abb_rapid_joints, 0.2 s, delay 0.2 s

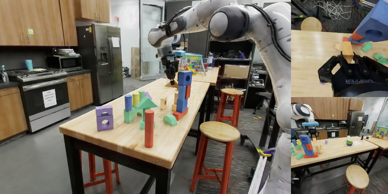R joints -16 31 -9 -72 -7 91 -41, 584 -299 184, -30 -11 -95, -30 95 -1, 38. Camera 88 582 399, 60 -74 -30, -77 -63 1
MoveAbsJ [-15.8,31.2,-9.1,-72.3,-7.3,91.0,-40.9], vmax, fine, tool0;
g_MoveTo 37.9;

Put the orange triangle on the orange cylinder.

MoveAbsJ [-17.4,32.3,-9.8,-72.1,-8.3,92.2,-44.2], vmax, fine, tool0;
g_MoveTo 0.0;
